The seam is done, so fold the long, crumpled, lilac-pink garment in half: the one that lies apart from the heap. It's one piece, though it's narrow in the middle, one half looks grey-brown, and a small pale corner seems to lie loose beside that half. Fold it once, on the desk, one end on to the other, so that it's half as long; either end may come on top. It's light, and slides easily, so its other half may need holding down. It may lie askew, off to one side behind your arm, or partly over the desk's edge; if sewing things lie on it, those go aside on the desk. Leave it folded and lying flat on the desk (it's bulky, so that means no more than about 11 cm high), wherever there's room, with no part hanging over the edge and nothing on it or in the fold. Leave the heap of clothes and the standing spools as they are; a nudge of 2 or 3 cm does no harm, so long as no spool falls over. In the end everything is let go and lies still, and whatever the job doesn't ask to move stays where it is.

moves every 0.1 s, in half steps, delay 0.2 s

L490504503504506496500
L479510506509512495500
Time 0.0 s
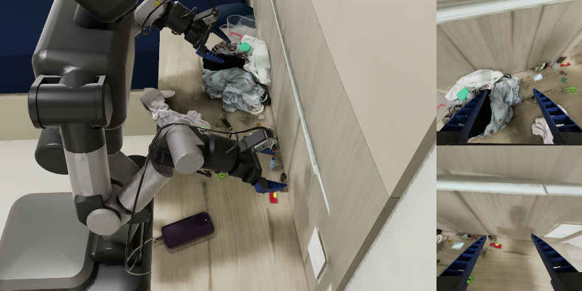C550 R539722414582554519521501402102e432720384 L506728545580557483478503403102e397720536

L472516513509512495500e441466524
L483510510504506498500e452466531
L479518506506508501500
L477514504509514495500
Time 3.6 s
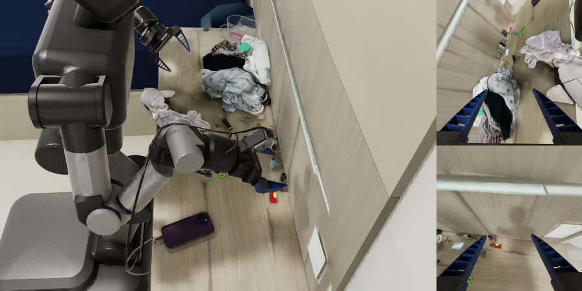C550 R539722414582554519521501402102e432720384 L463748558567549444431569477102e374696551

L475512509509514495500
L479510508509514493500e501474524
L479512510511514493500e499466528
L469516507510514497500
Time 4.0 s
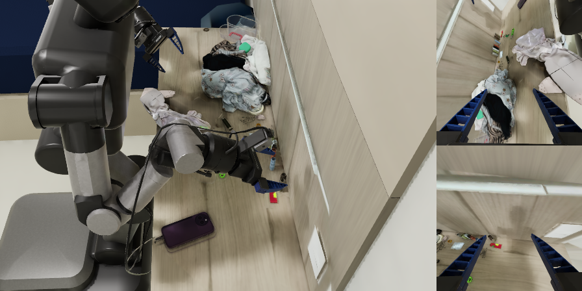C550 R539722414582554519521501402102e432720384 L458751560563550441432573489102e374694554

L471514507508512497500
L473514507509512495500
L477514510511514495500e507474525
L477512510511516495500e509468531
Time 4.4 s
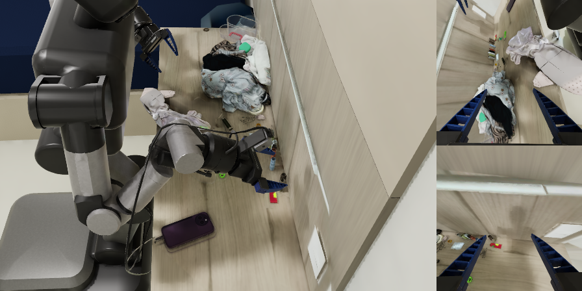C550 R539722414582554519521501402102e432720384 L452754561559552439435576502102e374690558

L469516509508516497500
L471514507509514495500
L477514508509512495500
L477514508509514495500e510476521
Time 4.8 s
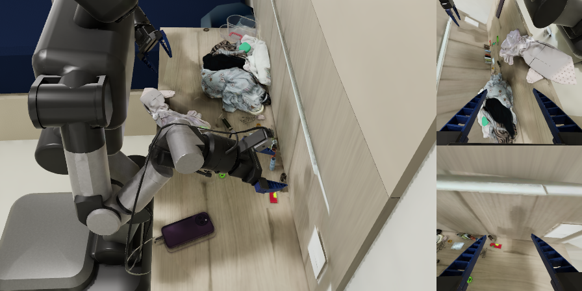C550 R539722414582554519521501402102e432720384 L447756563555554436439578513102e376687561

L477514508511514495500e511472525
L469516507510514497500
L479510504504508498500
L486512503504506498492
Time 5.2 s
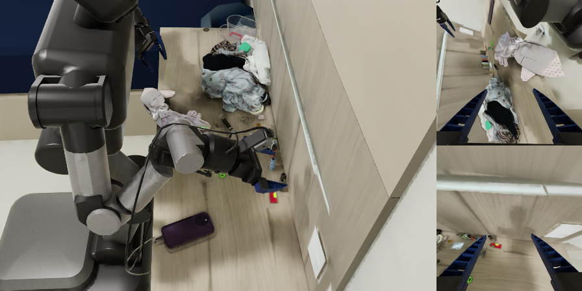C550 R539722414582554519521501402102e432720384 L442759565551557435446580527102e378684565

L484516500506510497492e508486515
L478520498506510497500e510484517
L474522499506510499500
L474522499506510497500
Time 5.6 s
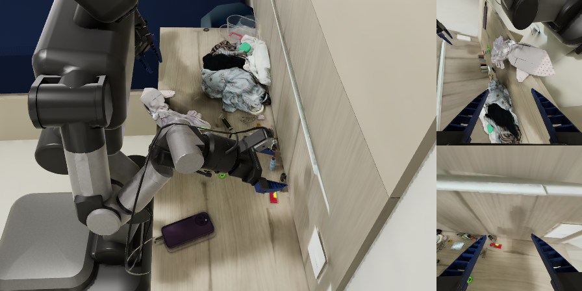C550 R539722414582554519521501402102e432720384 L439761565548558434450580534095e379683566

L482518500506508497500
L482520498504508498490e509494509
L482520498504508496490e513492513
L482520500504508498495
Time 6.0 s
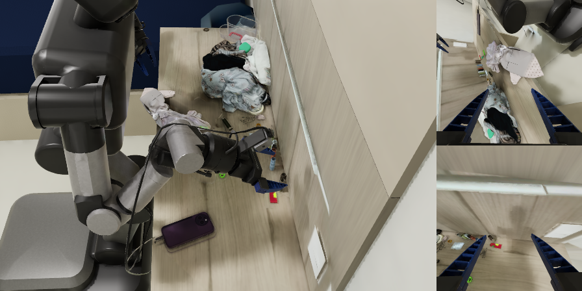C550 R539722414582554519521501402102e432720384 L434765565545560434455579541092e380683567

L484518498504506498500
L486514499504506498500
L486514499504506498500
L488514499502504498500
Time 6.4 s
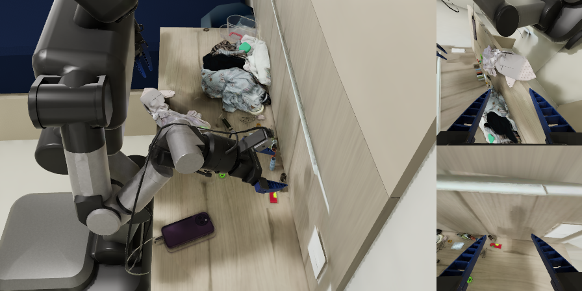C550 R539722414582554519521501402102e432720384 L431769565543561434458578546085e381682568

L490512497502504498500
L490512497502504498500e505496507
L492510497502504498500e507494507
L492508499502504500495
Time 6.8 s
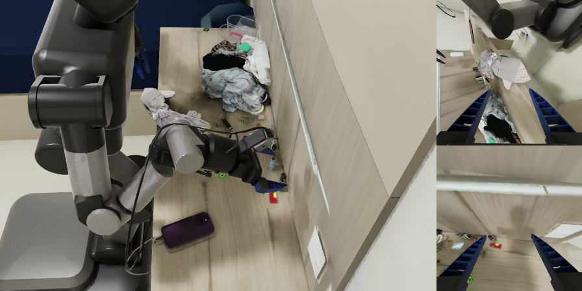C550 R539722414582554519521501402102e432720384 L428772565542562434461578549085e382683568

L496508500502504498495
L494508501
L492508499502502498500
L492508497
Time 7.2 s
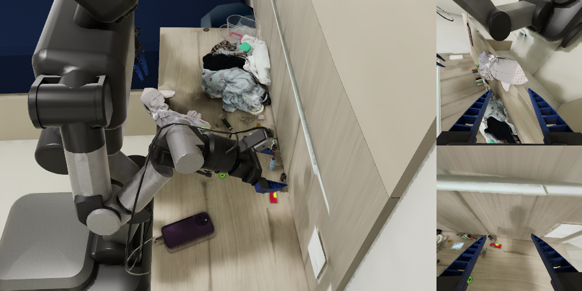C550 R539722414582554519521501402102e432720384 L427773565540563434463578551081e383683569

L492508497502502500500
L492508499502504500500
L492508499
L494508499502504498500
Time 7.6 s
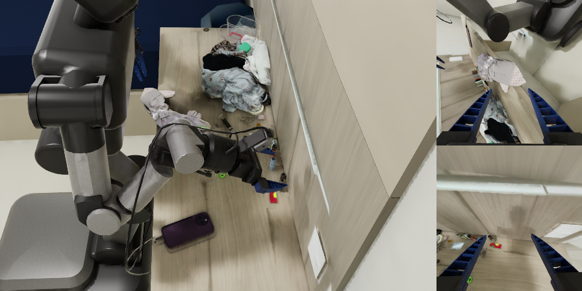C550 R539722414582554519521501402102e432720384 L426774565540564434465577553081e383684568

L492508497
L494508497
L496504498
hold
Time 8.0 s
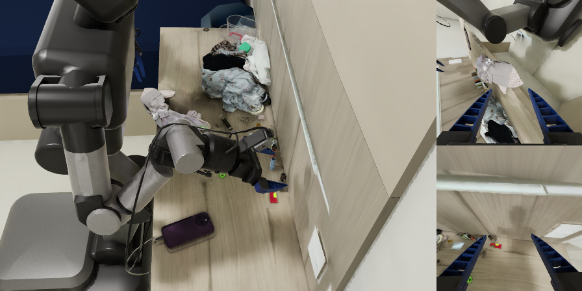C550 R539722414582554519521501402102e432720384 L424776565539564434467577555081e383685568

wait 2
L505510490
L510518485
L512520483
L512520483500502498506
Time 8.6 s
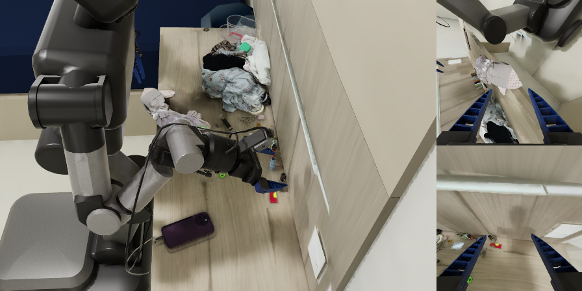C550 R539722414582554519521501402102e432720384 L425777564539564434467577555081e383686568

L512522481500502500506
L512522483
L512518483
L507512489
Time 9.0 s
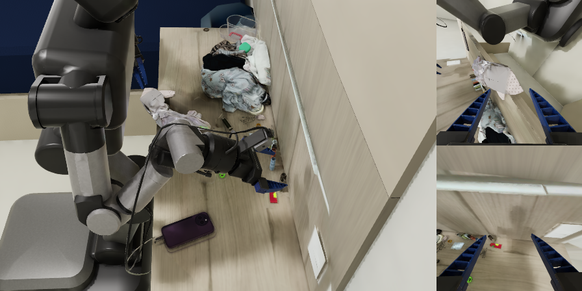C550 R539722414582554519521501402102e432720384 L427782560538564434467577555086e384688567

L507512489
L507514489
L509514487
L509512489
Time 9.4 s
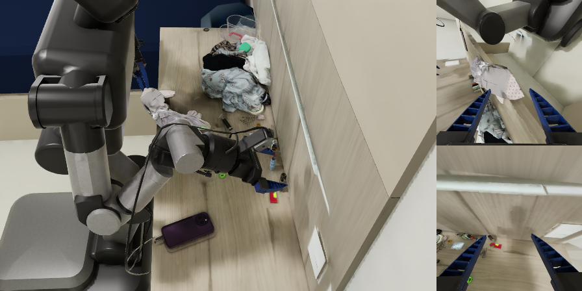C550 R539722414582554519521501402102e432720384 L428784558538564434467577555086e384690566

L507512489e495514487
L507510491e495512487
L511506493
L509506495
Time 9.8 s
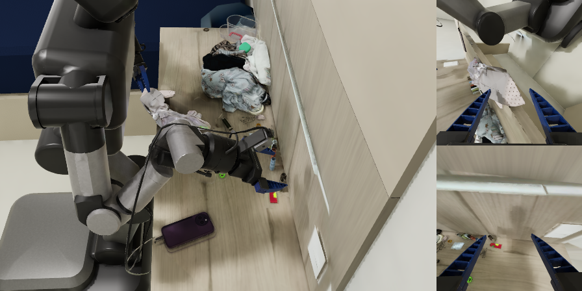C550 R539722414582554519521501402102e432720384 L429787555538564433467577555086e384692564

L507508495
L505506494
L502502496500498500481
L502500498500498500481
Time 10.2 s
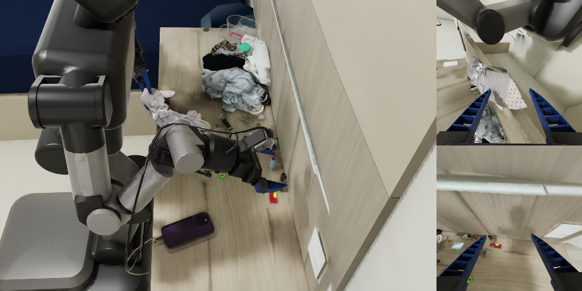C550 R539722414582554519521501402102e432720384 L430788554538564434467577555086e384694564

L498496502500500500471
L497492506502500500480
L497488510502500500471
L497486510500498500480
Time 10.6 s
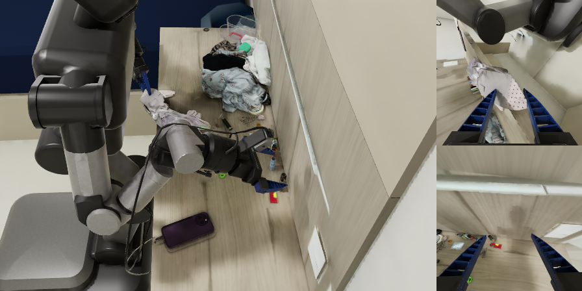C550 R539722414582554519521501402102e432720384 L430788554538564434467577555055e384693563

L497488510500498500473
L497488508500500500482
L497494506500500500473
L497498506502500500475
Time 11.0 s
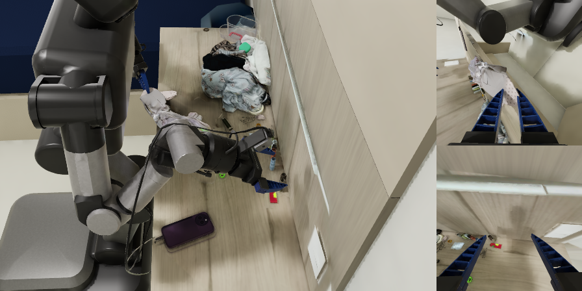C550 R539722414582554519521501402102e432720384 L430785555539564434467577555026e383692564

L500500504502498500476
L500502504502498500476
L500502504
L500502504
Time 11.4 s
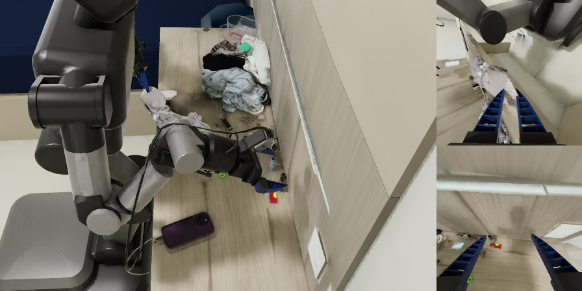C550 R539722414582554519521501402102e432720384 L430784555539564434468577555024e383691564

L500502504
L500502504
hold
hold
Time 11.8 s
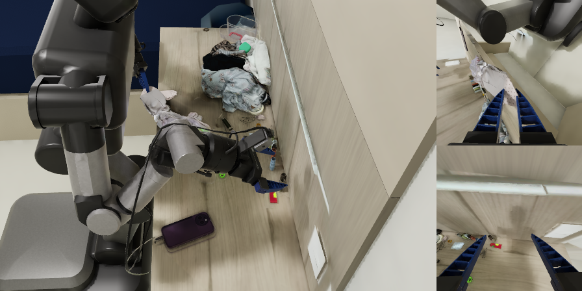C550 R539722414582554519521501402102e432720384 L430784555539564434468577555024e383691564

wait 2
L505492507500504500490
L513484511
L517478512498508500490
L514484503498506500490
L516484504498506498479
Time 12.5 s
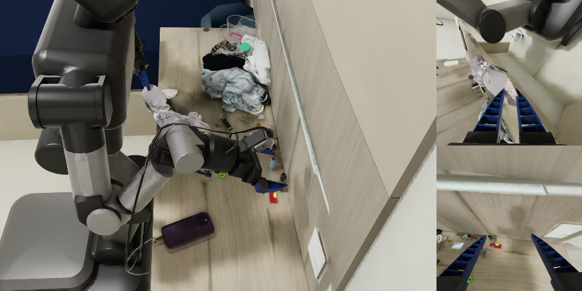C550 R539722414582554519521501402102e432720384 L431783557538565434468576556023e383690565

L518478504498508498480
L521474508498508498480
L523474506498508498482
L521474506498508498483
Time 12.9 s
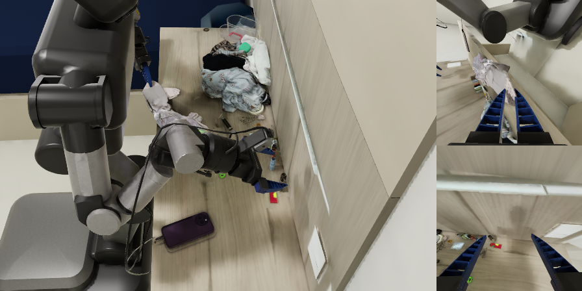C550 R539722414582554519521501402102e432720384 L433780559535564432470576557018e386689568

L518478504498508498485
L518478502498506500486
L522476502498508500488
L524474503498508498488
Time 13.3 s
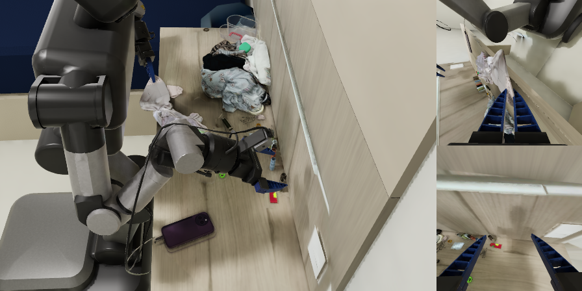C550 R539722414582554519521501402102e432720384 L436776561533564431472577558013e388687570

L524474503498508498490
L522474500496508498490e524480521
L522474500496508498490e524478521
L516480498498508502490
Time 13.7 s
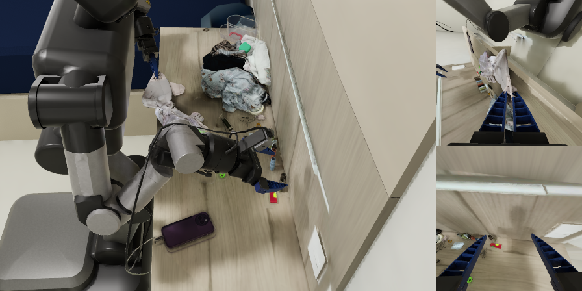C550 R539722414582554519521501402102e432720384 L441772563530564429475577559010e391685573

L521478496498508500490
L525476495498510500490
L524474497498510500490
L523476496498510500490
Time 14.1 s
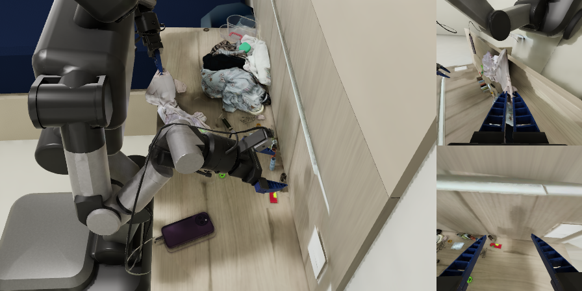C550 R539722414582554519521501402102e432720384 L445768564527564428477577560010e394682576

L519478496498510500490
L519478494498510500490e525478515
L521478492500510500490e526474517
L521480492500510500490
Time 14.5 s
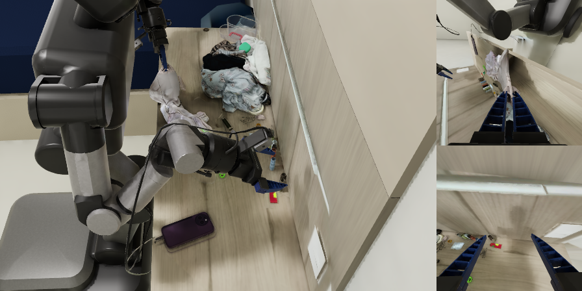C550 R539722414582554519521501402102e432720384 L449765564524564427480577561010e398680578

L523480492498510500490
L523478492498510500490
L521480494500508500490
L519480490500510500490e525478511
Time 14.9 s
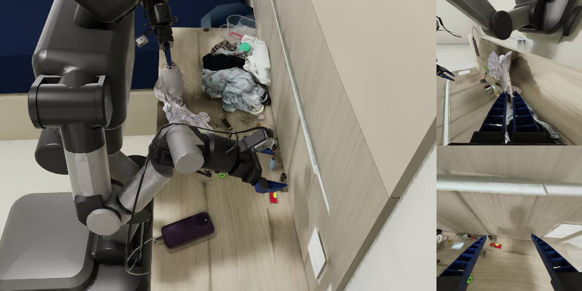C550 R539722414582554519521501402102e432720384 L454761564520565427483576563010e403676580

L521480490500510500490e529476513
L521478490500510502490
L521480488500510502490
L521478488500512500490
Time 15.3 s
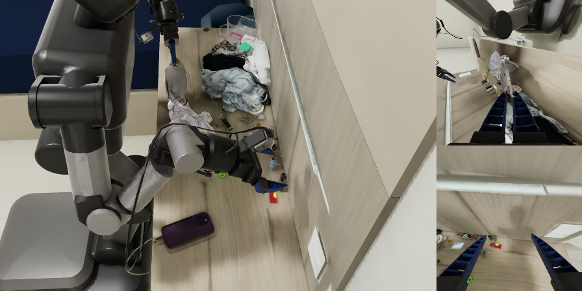C550 R539722414582554519521501402102e432720384 L458758564517566427486575565010e406673582

L515484490498508500490
L515484488498508500490
L517482488500510502490e527480507
L519480488500510500490e529476507
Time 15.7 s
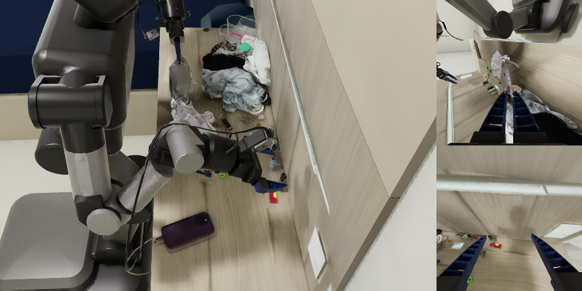C550 R539722414582554519521501402102e432720384 L463755563513567427489574566010e411671583

L509488491500506500490
L499494492
L497496494
L497496494
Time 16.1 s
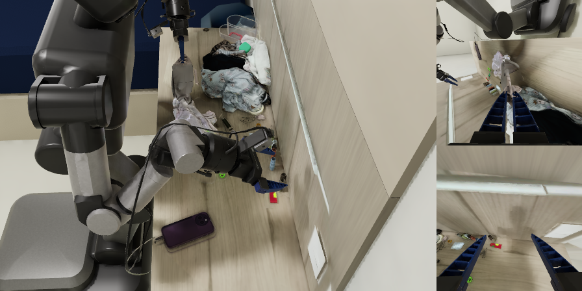C550 R539722414582554519521501402102e432720384 L466753562510568427491574567010e414669584

L497496494
L497496494
L496496496
L498498498
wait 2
